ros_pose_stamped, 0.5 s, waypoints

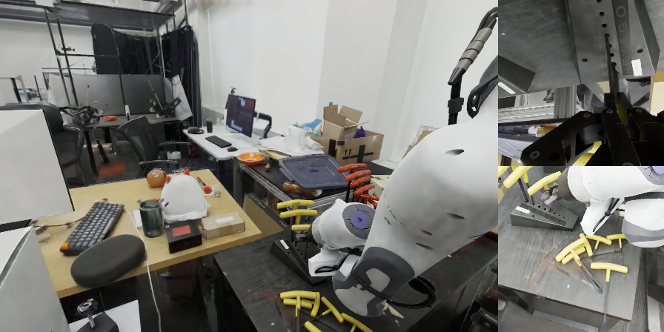R 618 33 124, 61 -42 -68, 57 82 1, 9. Camera 251 595 618, 71 -60 -36, -64 -77 1
pose: {position: {x: 0.6176, y: 0.0332, z: 0.1243}, orientation: {x: 0.276, y: 0.873, z: -0.118, w: 0.384}}
gripper: {position: 0.0086}

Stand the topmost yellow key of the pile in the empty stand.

pose: {position: {x: 0.6220, y: 0.0320, z: 0.1162}, orientation: {x: 0.277, y: 0.872, z: -0.123, w: 0.383}}
gripper: {position: 0.0000}
